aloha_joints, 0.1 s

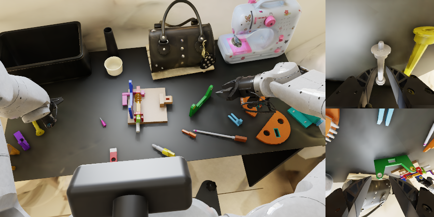R joints 0 -31 -41 -69 -95 -5 -38, 527 -289 90, 41 59 -70, -69 70 18, 44. L joints -17 -75 96 -80 -10 5 -4, 527 393 17, 44 23 -87, -46 89 0, 33. Camera 0 -27 856, 51 -4 -86, -7 -100 0
[-0.297, -1.305, 1.669, -1.404, -0.170, 0.084, -0.062, 0.36, 0.009, -0.535, -0.709, -1.200, -1.663, -0.084, -0.665, 0.49]

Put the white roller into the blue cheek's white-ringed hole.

[-0.291, -1.306, 1.668, -1.401, -0.166, 0.086, -0.057, 0.00, 0.009, -0.535, -0.709, -1.200, -1.663, -0.084, -0.665, 0.50]
